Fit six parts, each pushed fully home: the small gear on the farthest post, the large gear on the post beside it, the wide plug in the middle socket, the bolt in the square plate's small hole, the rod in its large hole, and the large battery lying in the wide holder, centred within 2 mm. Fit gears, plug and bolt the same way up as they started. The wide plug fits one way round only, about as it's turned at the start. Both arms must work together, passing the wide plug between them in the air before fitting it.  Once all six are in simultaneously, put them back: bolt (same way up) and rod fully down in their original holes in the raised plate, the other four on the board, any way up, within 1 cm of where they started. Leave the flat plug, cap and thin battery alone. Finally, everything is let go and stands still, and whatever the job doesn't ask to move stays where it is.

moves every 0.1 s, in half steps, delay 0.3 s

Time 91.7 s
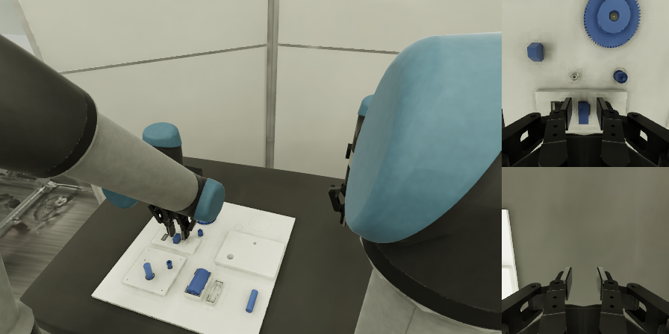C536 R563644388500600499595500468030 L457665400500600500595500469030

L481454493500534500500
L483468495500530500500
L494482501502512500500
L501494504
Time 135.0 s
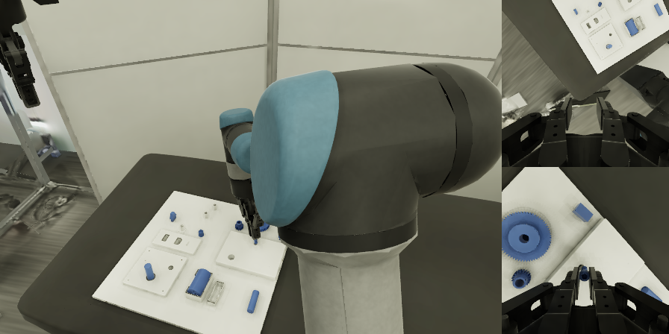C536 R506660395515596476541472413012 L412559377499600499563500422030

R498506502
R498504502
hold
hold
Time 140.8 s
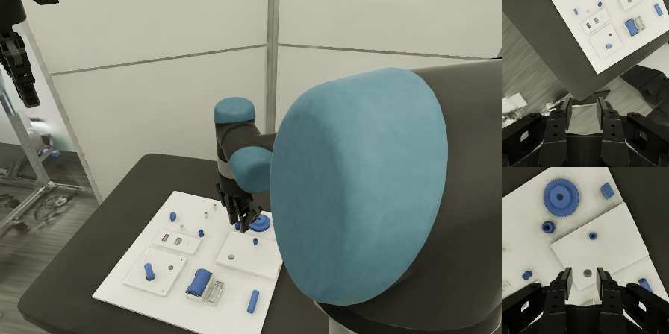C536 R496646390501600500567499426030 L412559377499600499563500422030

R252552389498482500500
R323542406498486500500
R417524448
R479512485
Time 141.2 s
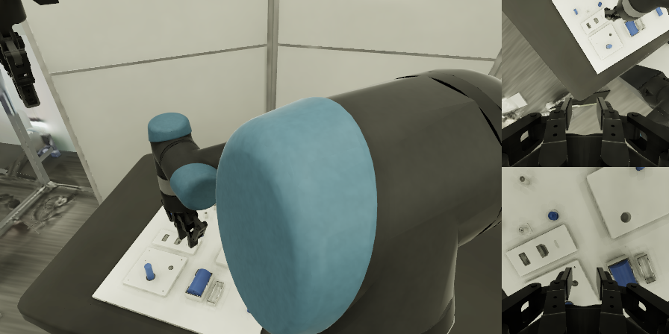C536 R461651379500600500573500432030 L412559377499600499563500422030

R500508498
R500508498
R500506500
hold
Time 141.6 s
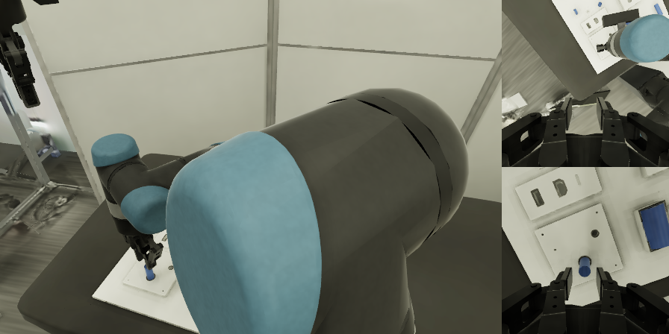C536 R445654371500600500576500435030 L412559377499600499563500422030

hold
hold
hold
R500510500
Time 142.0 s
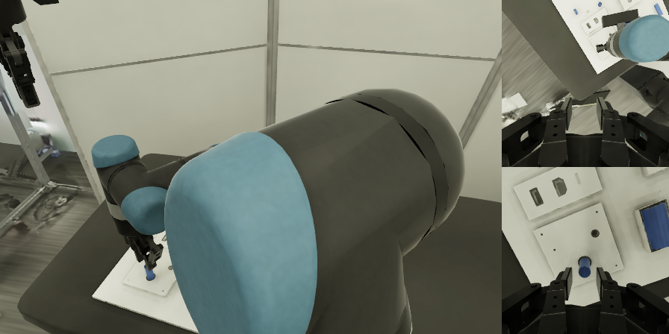C536 R445655370500600500576499435030 L412559377499600499563500422030

R500520500
R502526500
R502526498
R502520498
R502514498
R502508498
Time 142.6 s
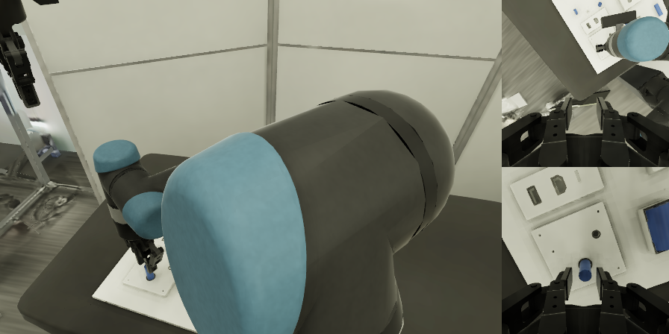C536 R445658371500600500576500435030 L412559377499600499563500422030

R502504498
hold
hold
R500502500500500500470
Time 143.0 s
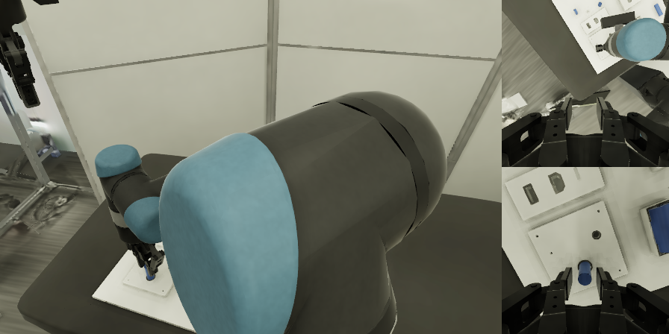C536 R445660371500600500576500435030 L412559377499600499563500422030

R500502500500500500470
R500500500500500500473
R500498498500500500485
R500498498500500500485
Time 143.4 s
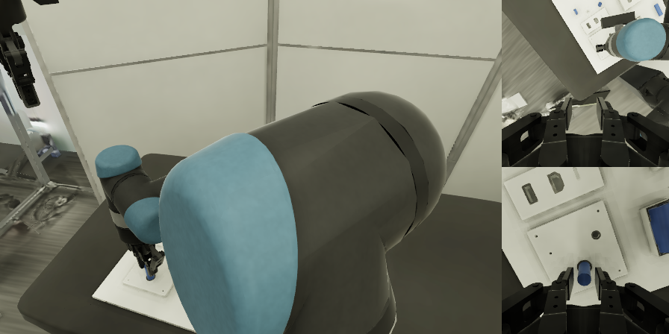C536 R445660370500600500576499435015 L412559377499600499563500422030

R500498500500500500485
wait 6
R500496500
R500496500
R498490500
R498486502
R498482502
R498482502
R498456500
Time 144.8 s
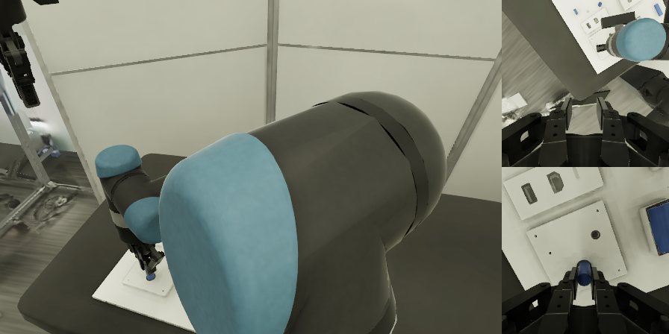C536 R445660370501600499576499435015 L412559377499600499563500422030

R498430502
R498410502
R498410502
R498440502
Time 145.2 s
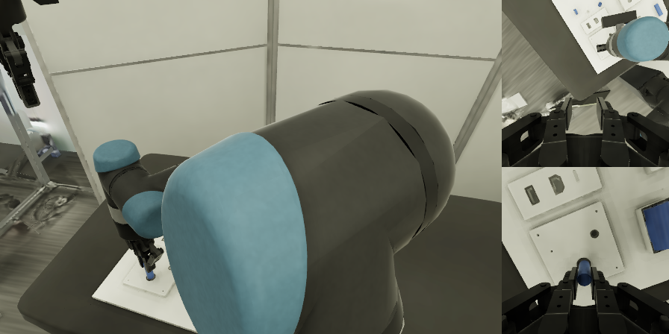C536 R445655370501600499576499435015 L412559377499600499563500422030

R497470505
R497492505
R496494503
R498496502
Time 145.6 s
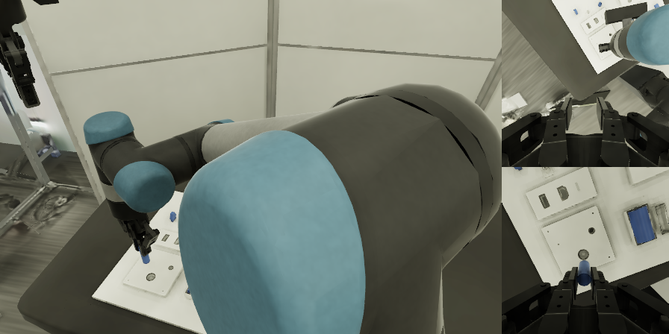C536 R445643370501600499576499435015 L412559377499600499563500422030

R498496502
R498496502
R498496502
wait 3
R527508514498506498490
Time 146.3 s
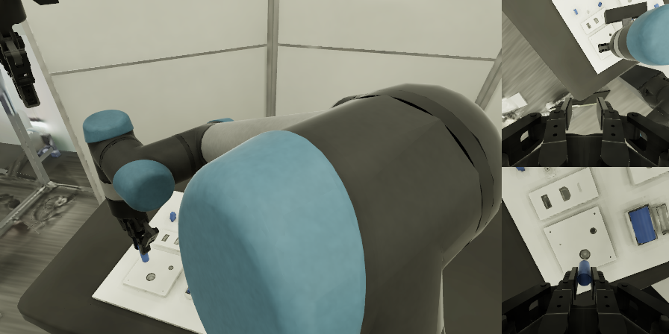C536 R445642371501600500576499435015 L412559377499600499563500422030

R596528544495518495490
R677552571488532488490
R730564573483542484490
R723560554481540485490
R662542527488530490490
R578522510493514495490
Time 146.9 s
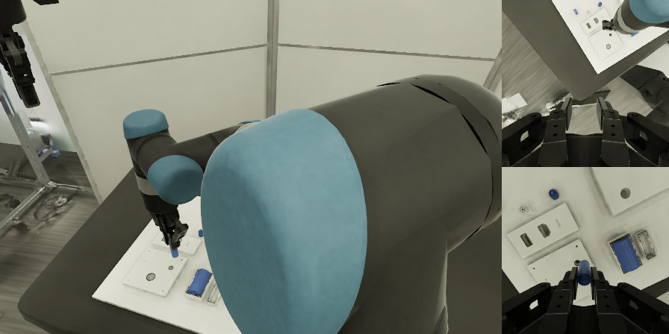C536 R471650381506600493564491424015 L412559377499600499563500422030

R522508501
R504502497
R504504497
R504504497
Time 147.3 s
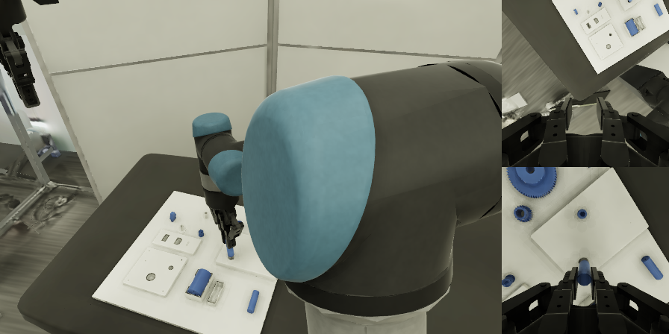C536 R490655385508599487553484417015 L412559377499600499563500422030

R502504500
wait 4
R502504498
R502506498
R502508500
R500508502
R500506502
R500506500
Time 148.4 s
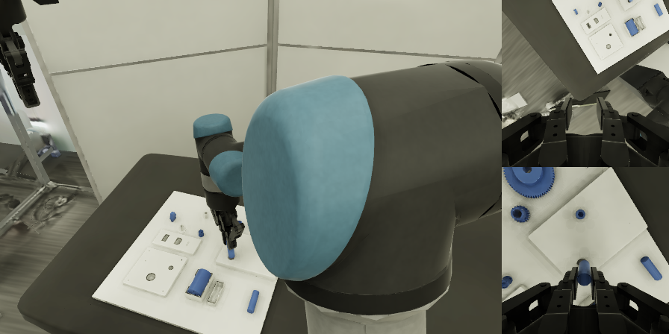C536 R491655384509599486553484417015 L412559377499600499563500422030

R500506500
R498506500
R498504502
hold
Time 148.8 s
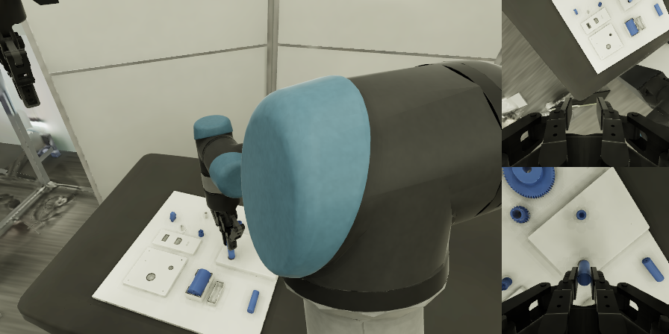C536 R491656384509599486553484417015 L412559377499600499563500422030

hold
R498502502502500502490
R498502500507500505490
R500502498509500507490
R502498498511500506490
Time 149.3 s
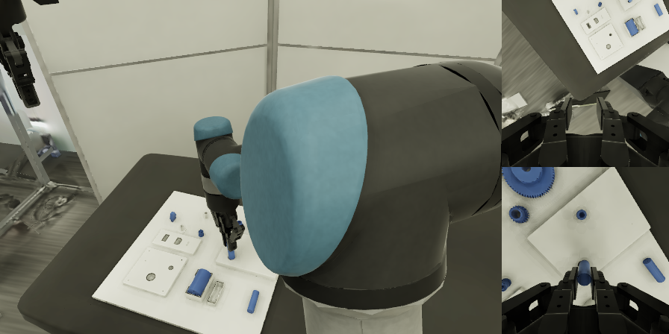C536 R491657385509599486553484417015 L412559377499600499563500422030

R502498498509500507490
R501496496511500506490
R501496496511500508490
R501496496511500506490
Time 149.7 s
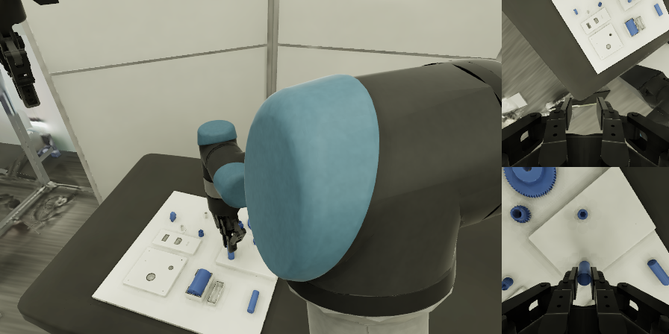C536 R491658384505599491554490416015 L412559377499600499563500422030

R501498496509500507490
R502496498505500503490
R502498498
R500500498
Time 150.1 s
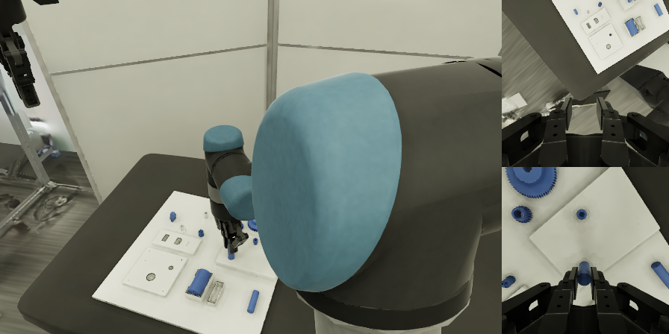C536 R492658384501600498554497416015 L412559377499600499563500422030

hold
R500502498
R500504498
R500504498
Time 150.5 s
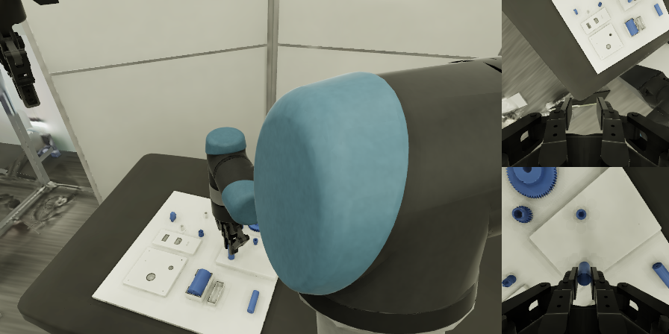C536 R492659383500600499554499416015 L412559377499600499563500422030

R500504498
R500506500
R500504500
R500504500
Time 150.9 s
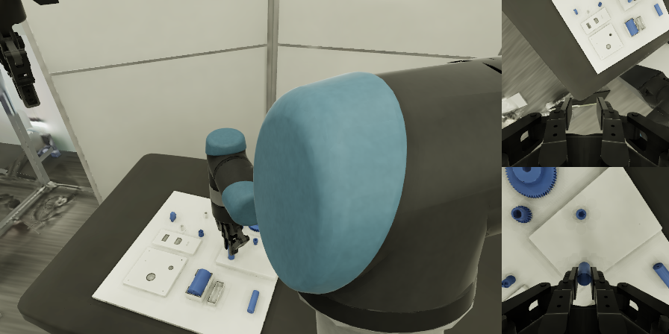C536 R492659383500600499554499416015 L412559377499600499563500422030

hold
R500504500
hold
hold
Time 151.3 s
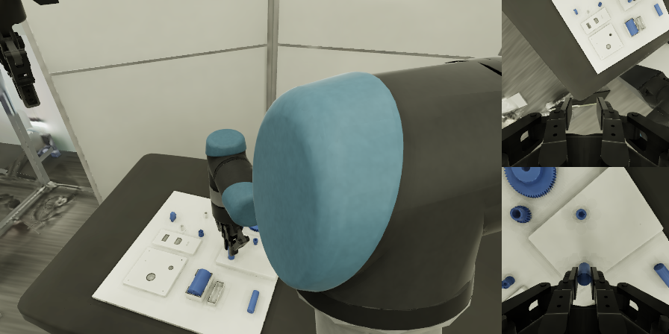C536 R492660383500600499554499416015 L412559377499600499563500422030

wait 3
R500500498500500500518
R500498500500500500518
R500498500500500500518
R500496500502500502508
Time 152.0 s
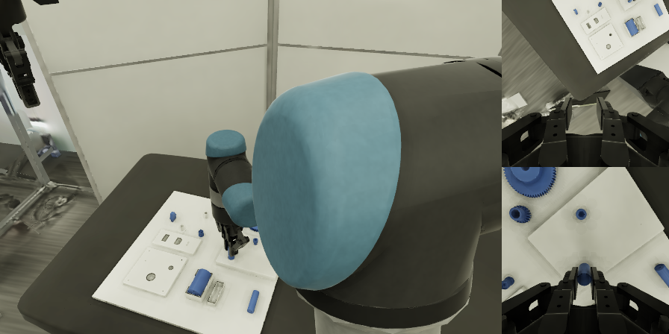C536 R492660383500600499554499416015 L412559377499600499563500422030

R498480500
R498462500
R488442488500516500540
R476432477500532500540
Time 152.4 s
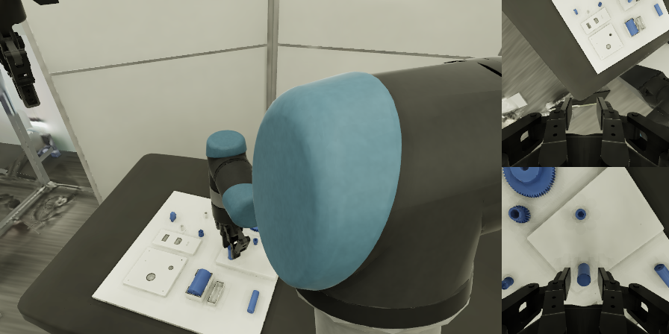C536 R492660383500600500554500416033 L412559377499600499563500422030

R479452481500528500540
R487474494502512500529
R496492501502500500517
R496492501502500500505
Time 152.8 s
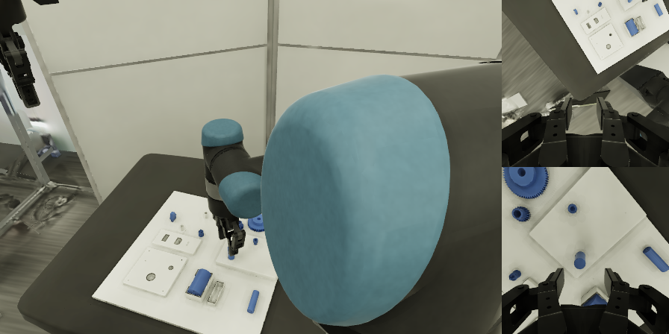C536 R489650380500600499542499409060 L412559377499600499563500422030

R498494502
R498494502
R498494502
R498496500
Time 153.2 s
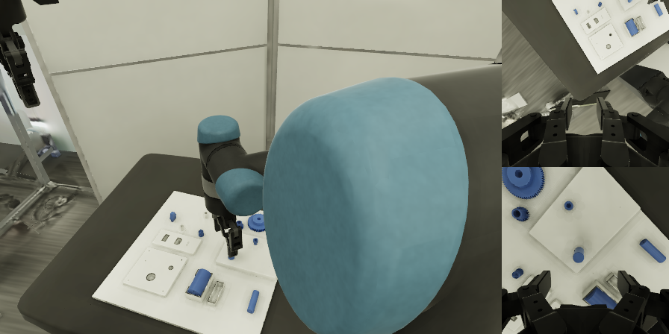C536 R489650380500600499541499409077 L412559377499600499563500422030

hold
hold
R498500498500502500500
R493504495500508500500
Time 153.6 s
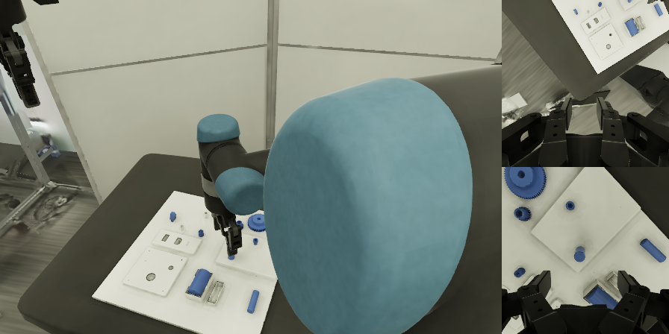C536 R489650380500600500542499409077 L412559377499600499563500422030

R488510488500518500500
R481516481500526500500
R476522473500534500500
R471528470498538500500
R470532466498544500500
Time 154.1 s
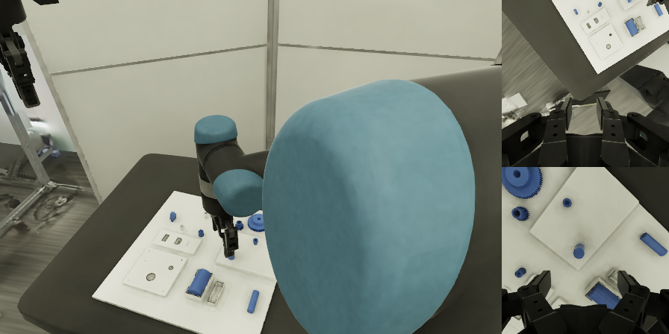C536 R487650379500600500535500406077 L412559377499600499563500422030

R470534464498546500500
R469534460498546500500
R472534462498544498500
R474532462498542498500
